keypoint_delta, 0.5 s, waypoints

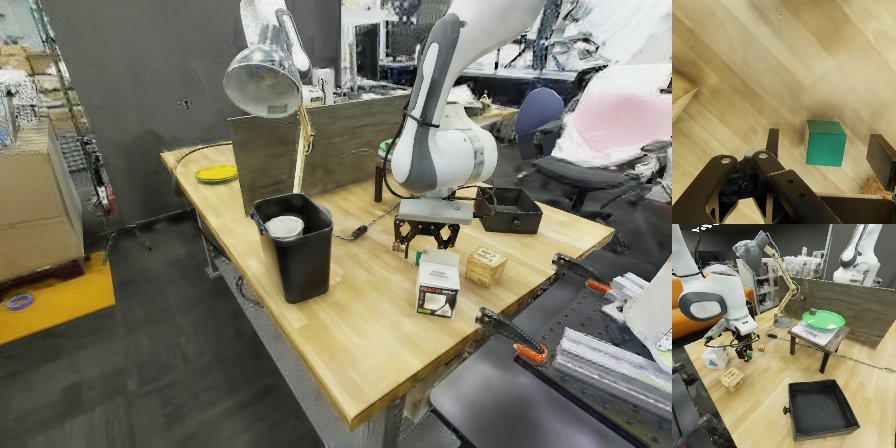R 195 456 641, 1 100 -1, -97 1 24, 67. Camera 479, -1 50 87, 100 2 0

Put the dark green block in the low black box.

R499500501447500513554499487
